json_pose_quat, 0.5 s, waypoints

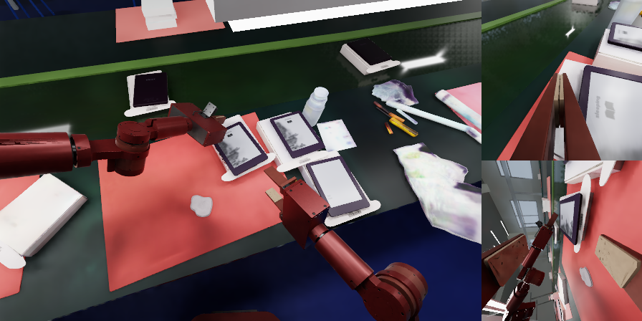R 597 -93 107, 83 48 -28, -24 -14 -96, 74. L 828 33 66, 60 -56 -57, -68 -73 0, 0. Base. Head 0 60. Camera 402 -2 560, 50 -4 -87, -3 -100 3
{"right": {"position": [0.597, -0.093, 0.107], "rotation": [0.519, -0.693, 0.400, -0.300], "gripper": 0.074}, "left": {"position": [0.828, 0.033, 0.066], "rotation": [0.170, 0.826, -0.323, 0.430], "gripper": 0.000}, "base": [0.000, 0.000, 0.000], "head": [0.001, 1.050]}

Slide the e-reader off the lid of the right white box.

{"left": {"position": [0.828, 0.032, 0.061], "rotation": [0.174, 0.825, -0.324, 0.430]}, "head": [0.000, 1.044]}
